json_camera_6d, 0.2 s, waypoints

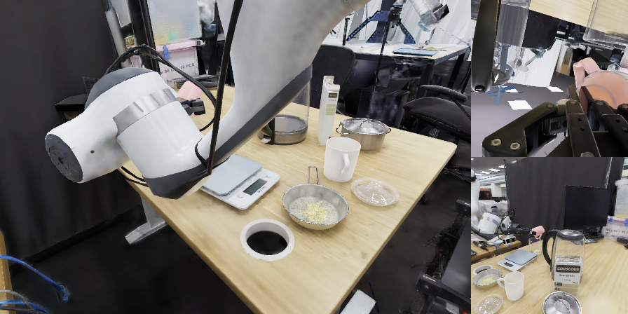R -97 -128 618, 35 -38 86, -92 3 39, 9. Camera 344, -3 -87 -49
{"arm": {"position": [-0.097, -0.128, 0.618], "rotation": [0.172, 0.925, 0.340, -0.920, 0.028, 0.391], "gripper": 0.009}}

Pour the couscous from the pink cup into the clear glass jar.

{"arm": {"position": [-0.101, -0.125, 0.621], "rotation": [0.180, 0.917, 0.357, -0.919, 0.027, 0.394], "gripper": 0.000}}
